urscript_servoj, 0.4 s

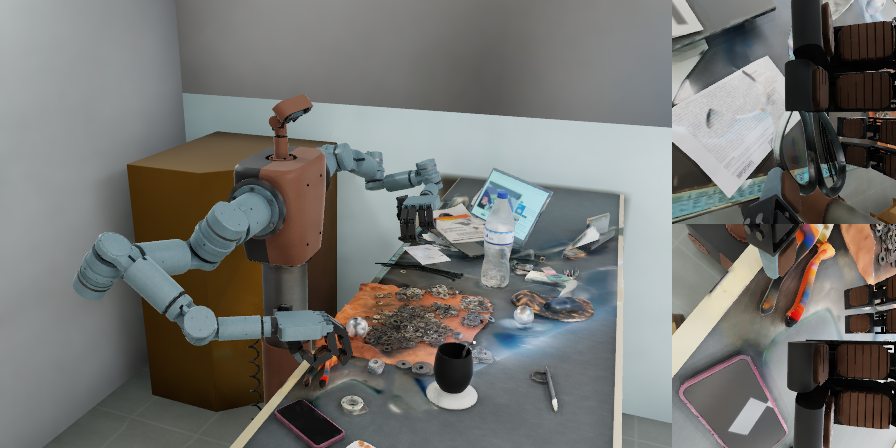R joints 141 21 2 109 -139 -45 29, 293 -476 63, 3 1 -100, -99 -14 -3, 68, tips -73 -65 114, -90 -144 119, -67 -157 116, -14 -82 61, 5 -92 52. L joints -104 -25 -90 104 25 76 80, 310 308 71, 6 -8 -100, 36 -93 9, 54, tips -69 74 107, -84 144 115, -59 150 113, -12 83 61, 8 92 54. Torso joints 256. Base. Head -6 49. Camera 763 -1672 850, -32 88 -34, 94 34 0
servoj([2.4668, 0.3616, 0.0364, 1.9074, -2.4173, -0.7908, 0.5069]) # right
rq_move(136) # right
set_thumb([-0.073, -0.065, 0.114]) # right
set_index([-0.090, -0.144, 0.119]) # right
set_middle([-0.067, -0.157, 0.116]) # right
set_ring([-0.014, -0.082, 0.061]) # right
set_little([0.005, -0.092, 0.052]) # right
servoj([-1.8091, -0.4283, -1.5688, 1.8172, 0.4389, 1.3329, 1.4019]) # left
rq_move(162) # left
set_thumb([-0.069, 0.074, 0.107]) # left
set_index([-0.084, 0.144, 0.115]) # left
set_middle([-0.059, 0.150, 0.113]) # left
set_ring([-0.012, 0.083, 0.061]) # left
set_little([0.008, 0.092, 0.054]) # left
set_torso([0.256])
set_base([0.000, 0.000, 0.0000])
set_head([-0.0984, 0.8496])

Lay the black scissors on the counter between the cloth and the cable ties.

rq_move(131) # right
set_index([-0.090, -0.143, 0.119]) # right
set_middle([-0.067, -0.156, 0.116]) # right
set_ring([-0.014, -0.082, 0.062]) # right
set_little([0.005, -0.092, 0.053]) # right
servoj([-2.0804, -0.5180, -1.1902, 1.8589, 0.5017, 1.0872, 1.4096]) # left
rq_move(177) # left
set_thumb([-0.069, 0.074, 0.106]) # left
set_index([-0.084, 0.143, 0.115]) # left
set_middle([-0.058, 0.150, 0.113]) # left
set_ring([-0.012, 0.082, 0.061]) # left
set_base([0.000, 0.000, 0.0001])
set_head([-0.0996, 0.8477])
